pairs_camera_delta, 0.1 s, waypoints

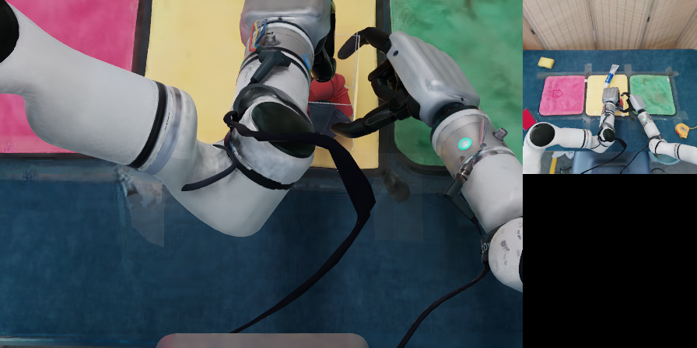R 90 -85 903, -86 10 50, 12 -92 38, 82, tips -13 81 140, -19 148 150, -26 80 94, -40 82 78, -56 82 70. L 70 -115 850, 55 37 75, 3 -90 42, 0, tips 8 101 110, 29 105 138, 28 79 83, 42 83 73, 66 79 80. Camera 851, 0 -43 -90

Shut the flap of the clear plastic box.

R: position x=+0 y=+0 z=+0 rotation rx=-0.2 ry=+0.0 rz=-0.1 grip=-16 thumb thumb_x=+0 thumb_y=-1 thumb_z=+1 index index_x=+0 index_y=-1 index_z=+0 | L: position x=+4 y=+6 z=+7 rotation rx=-0.2 ry=-1.8 rz=+0.7 thumb thumb_x=+0 thumb_y=+0 thumb_z=+0 index index_x=+0 index_y=+0 index_z=+0 middle middle_x=+0 middle_y=+0 middle_z=+0 ring ring_x=+0 ring_y=+0 ring_z=+0
